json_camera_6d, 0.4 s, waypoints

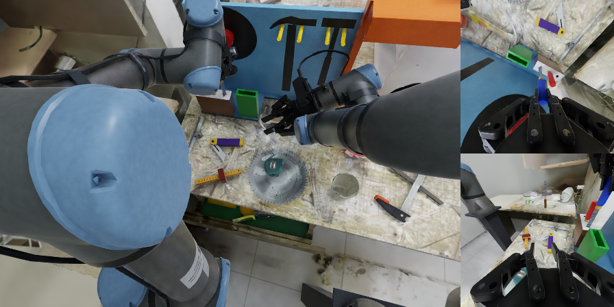R 115 -88 803, -81 35 47, -10 -87 48, 40. L -40 -268 809, 5 7 100, -95 30 3, 19. Camera 1296, -14 -39 -91
{"right": {"position": [0.115, -0.088, 0.803], "rotation": [-0.577, -0.339, -0.743, -0.103, -0.872, 0.478], "gripper": 0.040}, "left": {"position": [-0.040, -0.268, 0.809], "rotation": [0.297, 0.952, -0.078, -0.954, 0.300, 0.026], "gripper": 0.019}}

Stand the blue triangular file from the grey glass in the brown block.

{"right": {"position": [0.115, -0.088, 0.803], "rotation": [-0.579, -0.341, -0.740, -0.102, -0.871, 0.481], "gripper": 0.039}, "left": {"position": [-0.035, -0.255, 0.836], "rotation": [0.297, 0.951, -0.084, -0.954, 0.299, 0.021], "gripper": 0.000}}
